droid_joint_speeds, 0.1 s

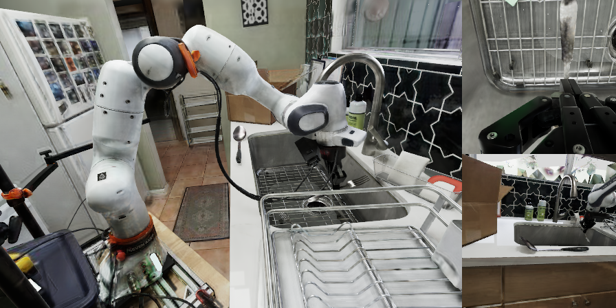R joints -23 22 -14 -108 5 138 8, 536 -390 239, 8 -10 -99, 73 68 -1, 4. Camera -119 -630 707, 60 67 -44, 70 -70 -12

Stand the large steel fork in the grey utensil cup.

[-0.08, -0.26, -0.09, 0.15, -0.06, -0.30, -0.17, 1.00]
